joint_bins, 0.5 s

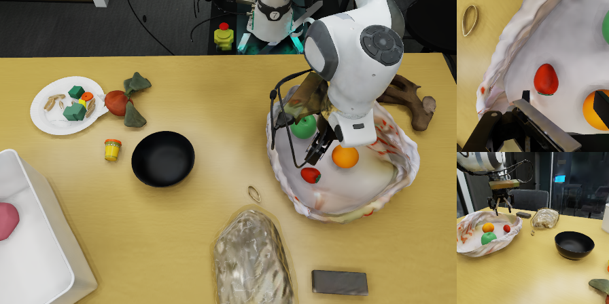R joints -31 24 43 -108 -24 125 -33, 617 82 138, 1 -3 -100, -83 56 -2, 68. Camera 985 -129 818, -47 -1 -88, -3 100 0

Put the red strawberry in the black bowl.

130 132 127 134 127 126 127 206
